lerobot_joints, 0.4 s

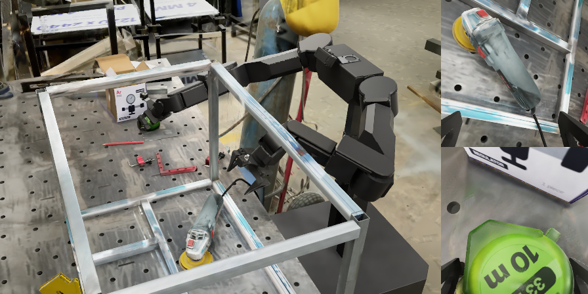R joints -69 23 68 -35 -88 -65 30, 652 -432 27, 34 -52 -78, -84 -54 0, 99. L joints 75 -53 -63 105 104 67 -47, 529 293 217, 60 -15 -78, 28 -88 39, 89. Camera 996 1425 1175, -28 -78 -56, -94 34 0
{"right_j1.pos": -68.7, "right_j2.pos": 23.1, "right_j3.pos": 68.4, "right_j4.pos": -34.7, "right_j5.pos": -88.3, "right_j6.pos": -65.3, "right_j7.pos": 29.8, "right_grip.pos": 99, "left_j1.pos": 74.8, "left_j2.pos": -53.5, "left_j3.pos": -62.7, "left_j4.pos": 105.1, "left_j5.pos": 104.3, "left_j6.pos": 66.6, "left_j7.pos": -46.8, "left_grip.pos": 89}

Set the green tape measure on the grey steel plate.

{"right_j1.pos": -68.4, "right_j2.pos": 23.1, "right_j3.pos": 68.4, "right_j4.pos": -34.7, "right_j5.pos": -88.3, "right_j6.pos": -65.3, "right_j7.pos": 29.7, "right_grip.pos": 100, "left_j1.pos": 74.8, "left_j2.pos": -53.5, "left_j3.pos": -62.7, "left_j4.pos": 105.1, "left_j5.pos": 104.3, "left_j6.pos": 66.6, "left_j7.pos": -46.8, "left_grip.pos": 90}
